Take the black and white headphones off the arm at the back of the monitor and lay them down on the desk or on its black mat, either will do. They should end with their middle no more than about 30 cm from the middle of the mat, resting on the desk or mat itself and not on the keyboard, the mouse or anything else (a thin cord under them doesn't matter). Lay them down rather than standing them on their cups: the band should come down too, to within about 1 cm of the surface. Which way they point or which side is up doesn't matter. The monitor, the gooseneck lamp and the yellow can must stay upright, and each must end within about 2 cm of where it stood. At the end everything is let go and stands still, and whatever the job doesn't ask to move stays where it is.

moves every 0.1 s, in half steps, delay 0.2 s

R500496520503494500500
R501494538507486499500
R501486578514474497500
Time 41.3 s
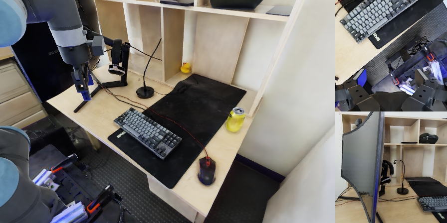C541 R434578362497600500525501403085

R499482610518462496500
R498476644526452495500
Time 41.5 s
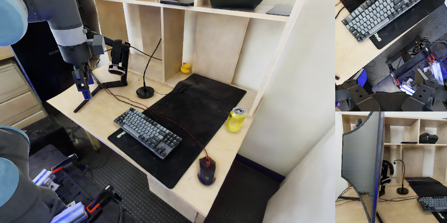C541 R434577364497600501527502404085

R498472667528444495500
R498470684531438495500
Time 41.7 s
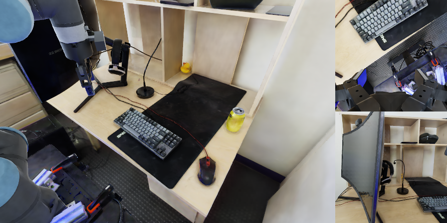C541 R434576369498600505534505406085

R498468692533434493500
R498466695533434493500
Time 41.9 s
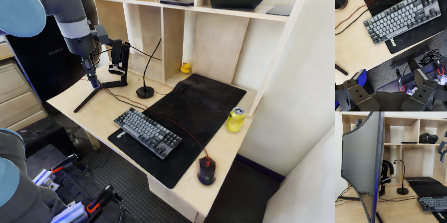C541 R434574379498599510544510411085

R496466697533432493500
R496466697533432493500
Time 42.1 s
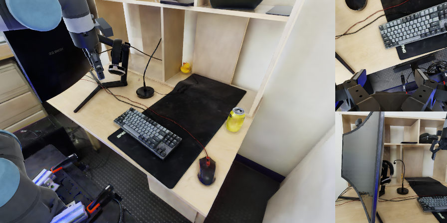C541 R434572390498599517556515418085

R495466698533432493500
R495468698534432492500
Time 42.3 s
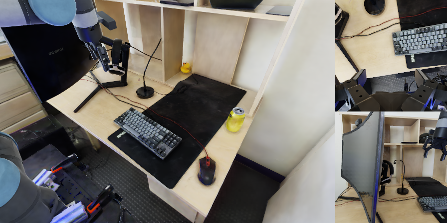C541 R435570402496597523567520428085

R495468698534432492500
R495474698533434493500
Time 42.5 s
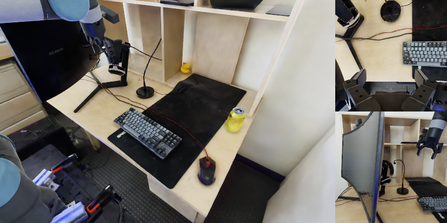C541 R434568414494596529577523440085

R492480698533434493500
R488496696533436493500
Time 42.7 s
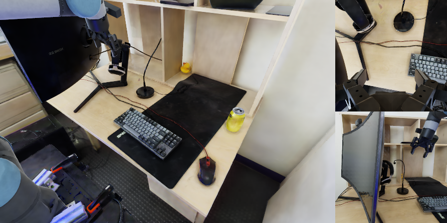C541 R434566426491593535585525453085

R482510696531438495500
R479530688528442495500
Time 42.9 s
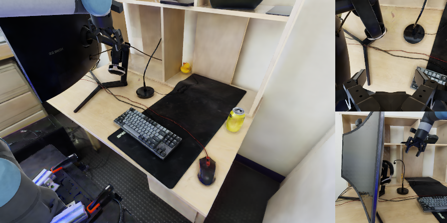C541 R434564438487591540590527467085

R474544679527446496500
R476550650521454496500
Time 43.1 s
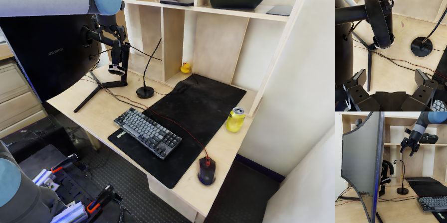C541 R433564450483588544594527481085

R476550624518464496500
R482538585513476499500
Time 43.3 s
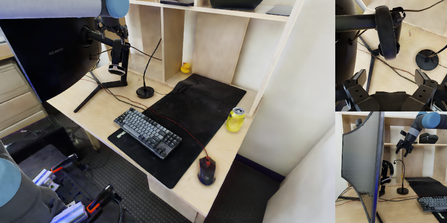C541 R432567460479586546596527494085

R487526552507484499500
R491516528504492499500
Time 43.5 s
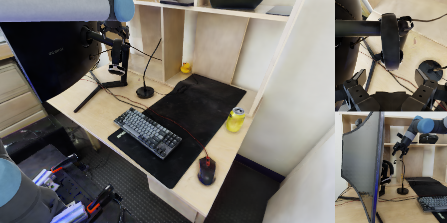C541 R431569468476584548596526503085

R496510513
R499506507
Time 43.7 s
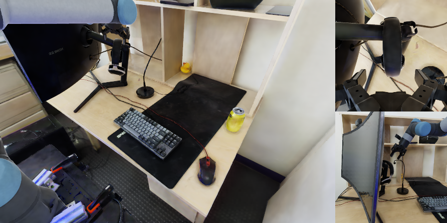C541 R430571472474583549596526507085

R499506504
R499504501
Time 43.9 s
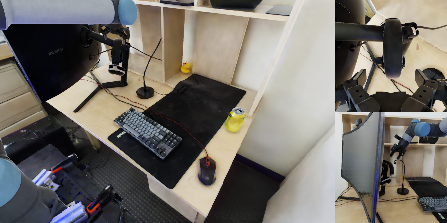C541 R430571473474583549596526508085

hold
hold
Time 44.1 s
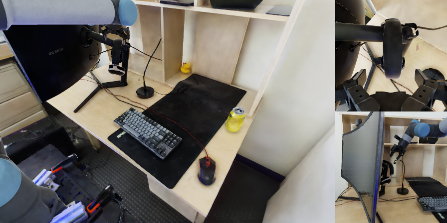C541 R430572473474583549596525508085

hold
hold
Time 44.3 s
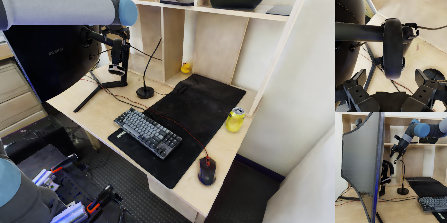C541 R429572474474583549596525508085

R498508510499500501485
R498516521500500500485
R495528538500498500485
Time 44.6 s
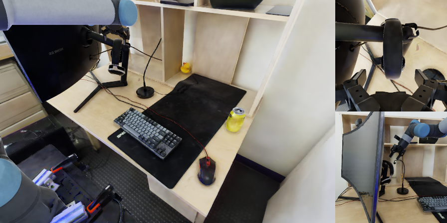C541 R429572474474583549596525508085

R495536552
R492544558
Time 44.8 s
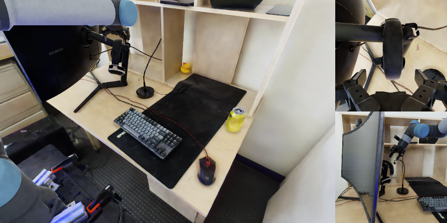C541 R429573475474583549596526508080

R489550558
R490546547
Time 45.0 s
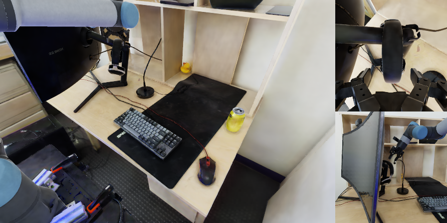C541 R429575477473583549596526509070

R490542538
R494530525
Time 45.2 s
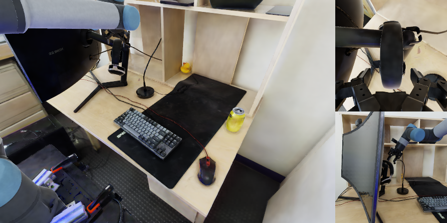C541 R428578481473583549596526509070

R496518516
R498510510
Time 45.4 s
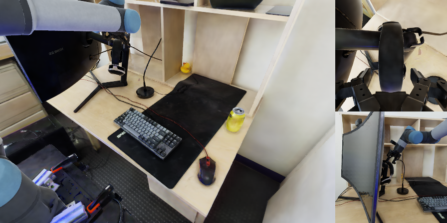C541 R428581483473583549596526509070

R500504506
hold
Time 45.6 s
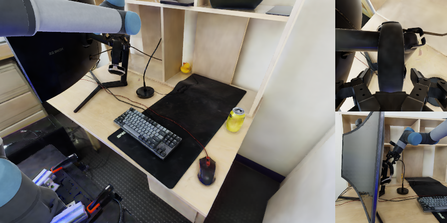C541 R427582484473583549596526509070

hold
hold
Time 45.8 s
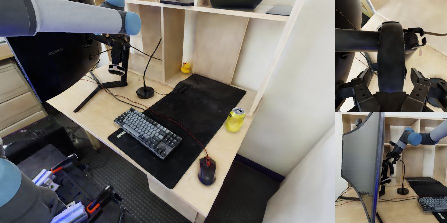C541 R427583485473583549596526509070

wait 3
R500500500499500499460
R499500499499500499460
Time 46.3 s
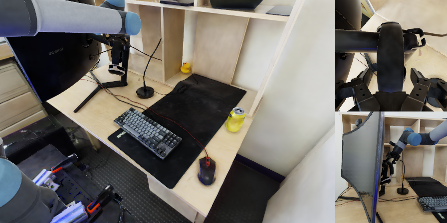C541 R427582485473583549596525509070

R499502499499500499460
hold
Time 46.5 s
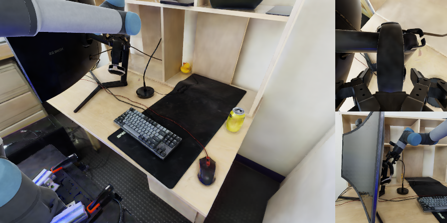C541 R427582485474583549596525509070

R500502500500500500460
R500502500500500500460
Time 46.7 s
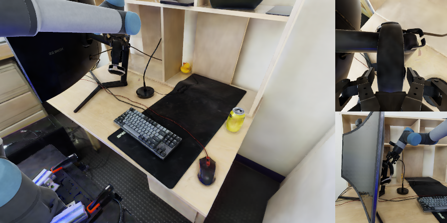C541 R427582485474583549596525509050

R500502500500500500464
R499502501500500500465
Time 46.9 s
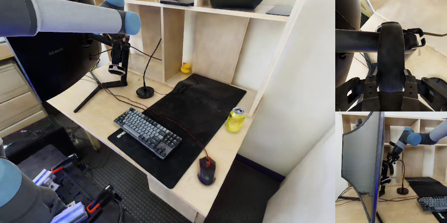C541 R427583485474584548597525509036

R499492501500500503465
R499482501
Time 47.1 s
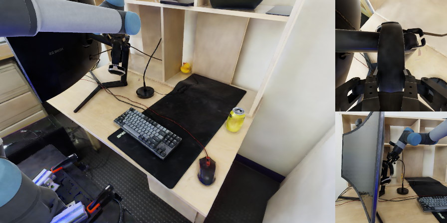C541 R427583485474584548597525509035

R499460501500500508490
R500438503500498511490
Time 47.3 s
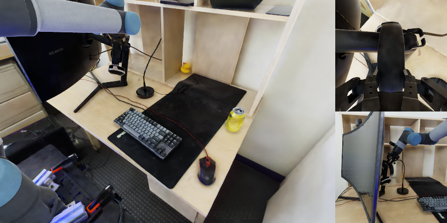C541 R427582485474584548596525509035

R503416503500498514490
R506398503500498514490
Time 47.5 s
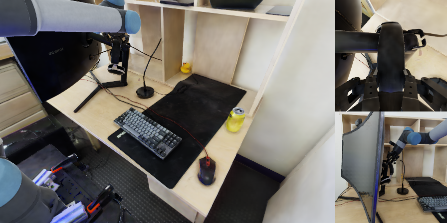C541 R427581485473583548596526509035

R510388504500500514490
R516382504501500516490
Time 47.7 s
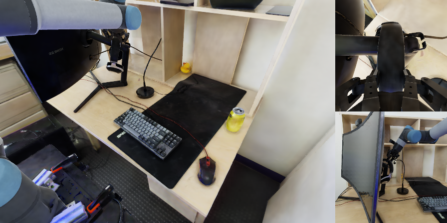C541 R427577485470583548595529509035

R520382500501500513490
R524384496501500513490
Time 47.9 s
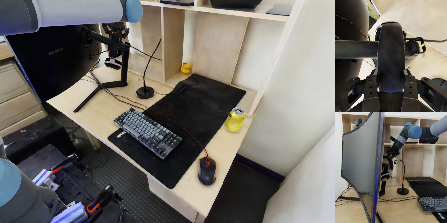C541 R427571486468582547594532509035

R528392486501500510490
R533400479501500507490
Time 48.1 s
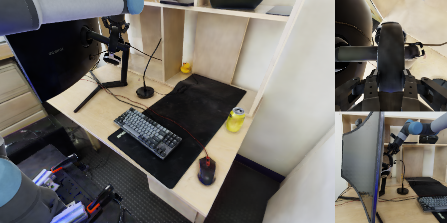C541 R428564486465581547593535509035

R536406468
R539408462
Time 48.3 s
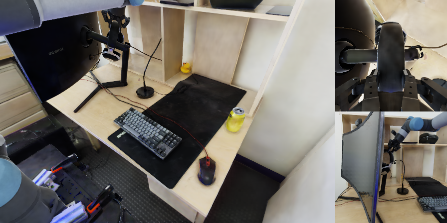C541 R429558485463580547593537509035

R542402454
R543398447
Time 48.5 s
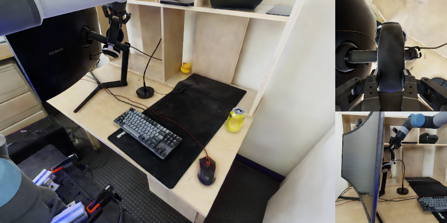C541 R432553484462580547592538509035

R540406450
R536414454
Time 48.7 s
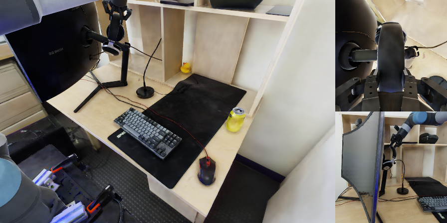C541 R434548481462580547592538509035

R526436466
R516454476
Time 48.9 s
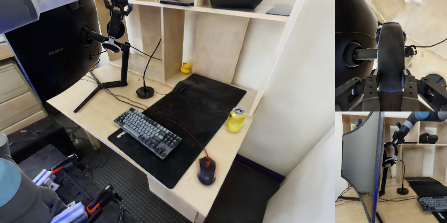C541 R436543478462580547592538509035

R509468486
R504478490
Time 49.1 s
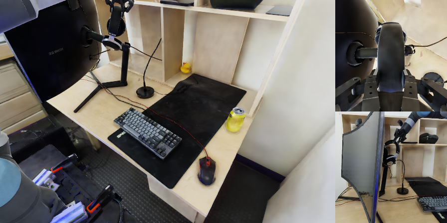C541 R438539476462580547592538509035

R503482494
R501486496
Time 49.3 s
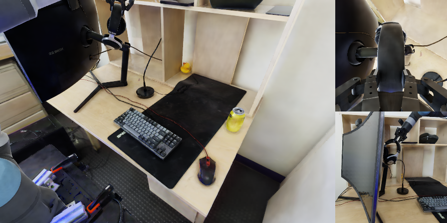C541 R439538476462580547592538509035

R501488496
R500492497
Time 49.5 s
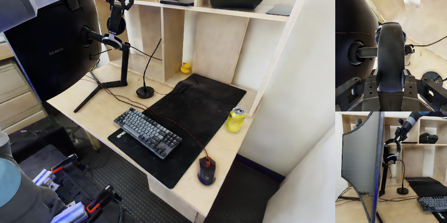C541 R439537475462580547592538509035

R500494500
R500498500
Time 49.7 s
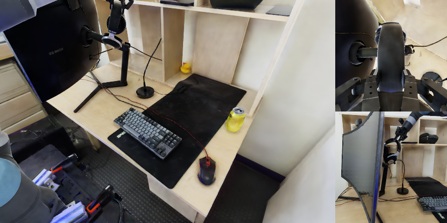C541 R439536475462579548592538509035

hold
hold
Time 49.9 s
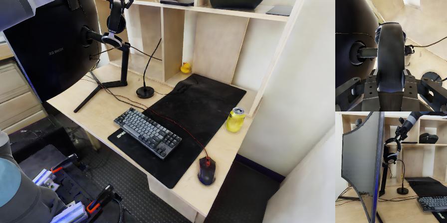C541 R439535475462579548592538510035

hold
hold
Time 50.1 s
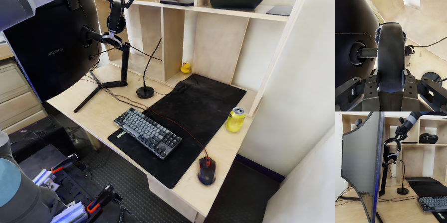C541 R439535475462579548592538510035

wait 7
R510506482500504506490
R520510463501508510490
R539514425504518521490
R555518393507526530490
R572522359508534540490
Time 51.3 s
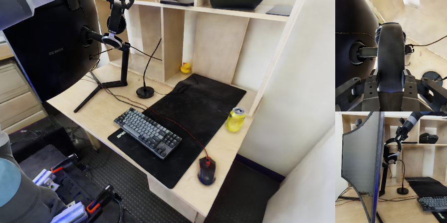C541 R440536473461579548591540508035

R584524334509538547490
R594530319511542551490
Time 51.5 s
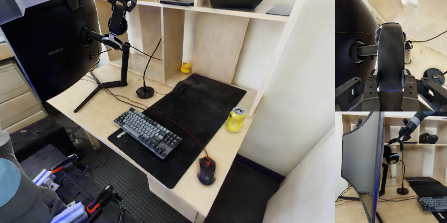C541 R443537467460576551589545504035

R600534310511546554490
R605548313511548557490
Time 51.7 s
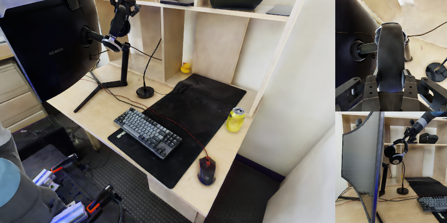C541 R448539458457571555585553498035

R608562319511548557490
R614584336511548557490
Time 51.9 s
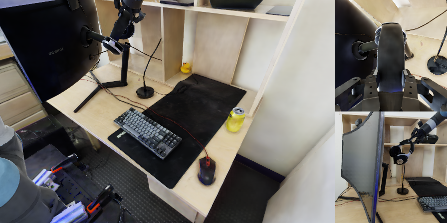C541 R455541447454565561578562492035

R619604350511548557490
R620628377511546554490
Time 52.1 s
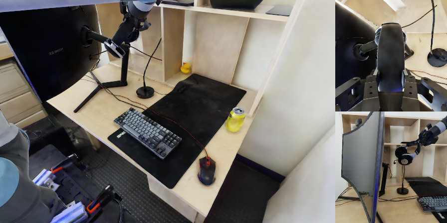C541 R461545436453558567569571486035

R621646398511544551490
R618664426509540547490
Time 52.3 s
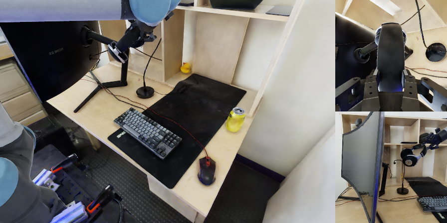C541 R469551427454551572558579481035

R615678449509536544490
R613688470508532540490
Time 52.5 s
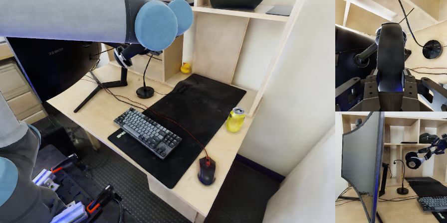C541 R476559420456545577548585478035

R609696486508530537490
R608700496507530535490
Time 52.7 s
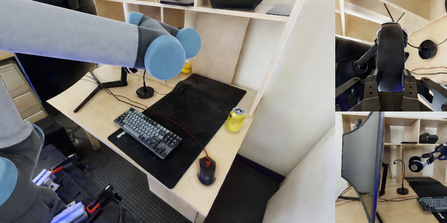C541 R483570417458540582538589476035

R606702500505528534490
R595700502505526531490
